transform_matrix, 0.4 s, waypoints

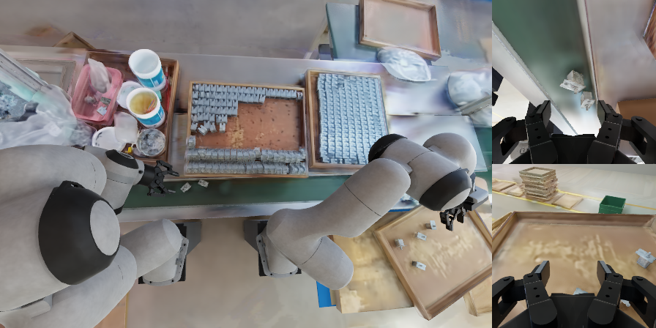R 33 -957 112, -78 -38 -51, -44 90 0, 58. L 229 194 71, -11 -63 -77, 98 -20 2, 58. Camera 82 0 960, 24 -11 -96, -3 -99 10
right matrix: -0.455 -0.438 -0.776 0.033 -0.224 0.899 -0.376 -0.957 0.862 0.003 -0.507 0.112; gripper: 0.058
left matrix: 0.161 0.981 -0.113 0.229 0.755 -0.196 -0.626 0.194 -0.636 0.015 -0.772 0.071; gripper: 0.058

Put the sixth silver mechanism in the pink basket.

right matrix: -0.456 -0.438 -0.775 0.032 -0.222 0.899 -0.378 -0.957 0.862 0.000 -0.508 0.112
left matrix: 0.135 0.986 -0.101 0.228 0.759 -0.168 -0.629 0.186 -0.637 0.008 -0.771 0.065
